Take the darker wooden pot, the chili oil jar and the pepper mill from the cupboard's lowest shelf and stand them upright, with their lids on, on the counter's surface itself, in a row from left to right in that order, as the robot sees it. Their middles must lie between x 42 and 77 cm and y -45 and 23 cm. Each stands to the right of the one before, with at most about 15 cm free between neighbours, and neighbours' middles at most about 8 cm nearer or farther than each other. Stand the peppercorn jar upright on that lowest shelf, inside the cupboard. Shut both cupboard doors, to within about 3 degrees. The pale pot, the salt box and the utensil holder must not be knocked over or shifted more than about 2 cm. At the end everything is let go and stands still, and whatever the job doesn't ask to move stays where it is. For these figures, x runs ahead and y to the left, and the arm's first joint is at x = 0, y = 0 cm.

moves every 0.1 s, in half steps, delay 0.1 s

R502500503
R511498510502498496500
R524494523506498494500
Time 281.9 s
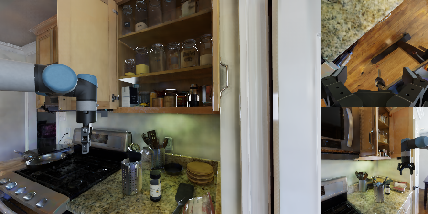C501 R424548384499600498542498409085

R539490540511496488500
R557486559516494483500
R572480575519492477500
R586474593523490472500
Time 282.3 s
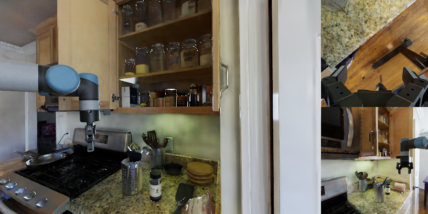C501 R428547388503600502543500410085

R598468609527488467500
R608460621529486463500
R614452632534484460500
R620442640536484456500
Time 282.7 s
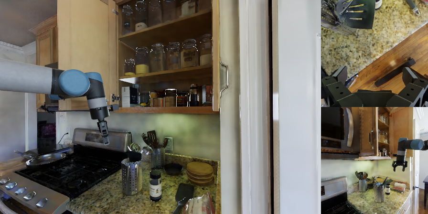C501 R440543400516598513548504412085

R621434646539482452500
R621426651539482450500
R618418653540482447500
R613412651542484446500
